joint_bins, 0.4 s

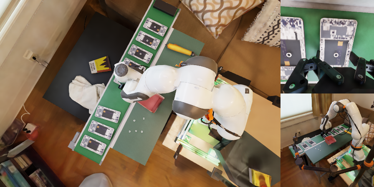R joints 13 38 -2 -120 6 159 1, 561 101 256, 0 1 -100, -7 100 1, 80. Camera 374 217 1407, 5 -8 -100, -85 -52 0

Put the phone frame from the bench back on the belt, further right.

127 127 129 127 128 128 128 127
